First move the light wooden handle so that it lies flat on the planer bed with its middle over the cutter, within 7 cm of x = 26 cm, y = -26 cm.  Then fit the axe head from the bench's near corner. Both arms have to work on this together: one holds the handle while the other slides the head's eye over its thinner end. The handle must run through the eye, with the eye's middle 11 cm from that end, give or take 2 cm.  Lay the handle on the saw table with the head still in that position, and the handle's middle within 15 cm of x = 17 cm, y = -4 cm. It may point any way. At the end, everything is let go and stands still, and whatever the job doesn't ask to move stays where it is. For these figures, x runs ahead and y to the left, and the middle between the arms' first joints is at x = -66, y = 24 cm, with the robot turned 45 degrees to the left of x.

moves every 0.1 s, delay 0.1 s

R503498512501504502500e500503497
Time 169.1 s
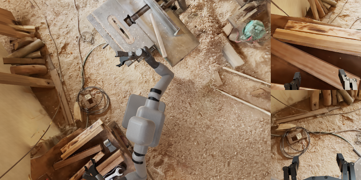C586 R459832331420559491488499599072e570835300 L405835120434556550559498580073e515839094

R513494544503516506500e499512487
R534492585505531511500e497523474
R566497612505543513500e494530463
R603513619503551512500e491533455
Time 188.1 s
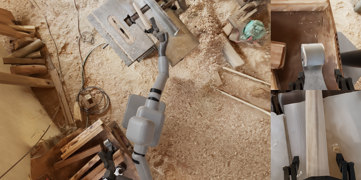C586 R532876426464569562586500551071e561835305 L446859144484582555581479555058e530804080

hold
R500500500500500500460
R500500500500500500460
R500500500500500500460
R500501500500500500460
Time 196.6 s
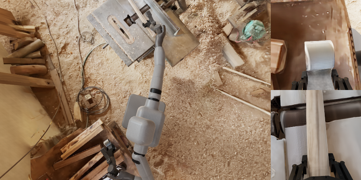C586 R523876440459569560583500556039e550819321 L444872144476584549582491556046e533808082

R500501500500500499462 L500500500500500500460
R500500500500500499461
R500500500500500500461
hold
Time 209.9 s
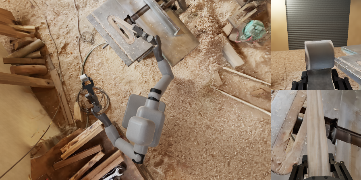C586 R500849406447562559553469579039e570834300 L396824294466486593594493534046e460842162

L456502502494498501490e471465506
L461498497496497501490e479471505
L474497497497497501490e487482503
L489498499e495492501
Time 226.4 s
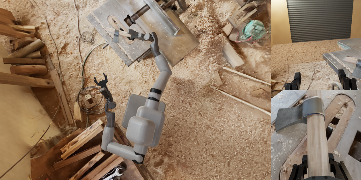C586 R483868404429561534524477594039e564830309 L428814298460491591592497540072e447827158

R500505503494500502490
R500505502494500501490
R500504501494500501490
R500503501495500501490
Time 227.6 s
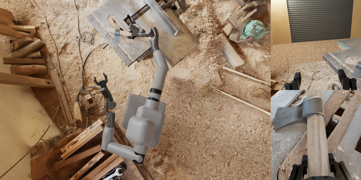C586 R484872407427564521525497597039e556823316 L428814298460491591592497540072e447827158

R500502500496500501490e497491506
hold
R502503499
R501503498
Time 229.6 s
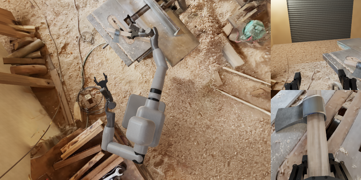C586 R482875407425563519524500597039e554821318 L428814298460491591592497540072e447827158

hold
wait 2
R501502500500500500534
R501502500500500500534
R501502500500500500530
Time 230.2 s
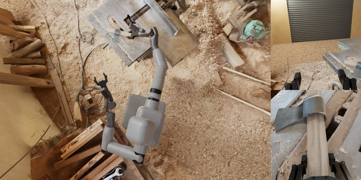C586 R482875407424563519524500597061e554821318 L428814298460491591592497540072e447827158

R501502499500500499511
hold
hold
hold
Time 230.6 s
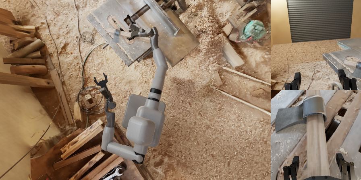C586 R482874407425563519524500597071e555821318 L428814298460491591592497540072e447827158

hold
R505478499501500503500
R510455498502500507500
R512443497503500508500
R513445496502500507500
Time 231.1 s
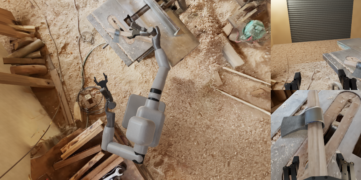C586 R485860406420557520525500597071e560820317 L428814298460491591592497540072e447827158

R508467498501500504500
R503489500
hold
hold
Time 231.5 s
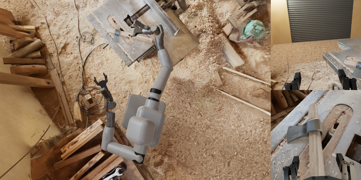C586 R487852406418554521525500597071e564819315 L428814298460491591592497540072e447827158

hold
hold
hold
hold
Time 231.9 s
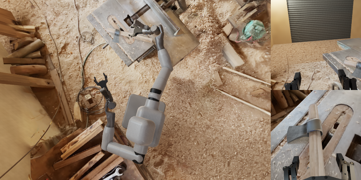C586 R487852406418554521525500597071e564819315 L428814298460491591592497540072e447827158

hold
hold
hold
hold
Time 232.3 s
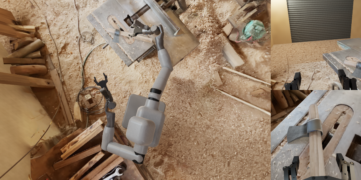C586 R487852406418554521525500597071e564819315 L428814298460491591592497540072e447827158

hold
hold
hold
hold
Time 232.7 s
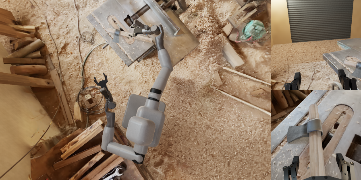C586 R487852406418554521525500597071e564819315 L428814298460491591592497540072e447827158

done
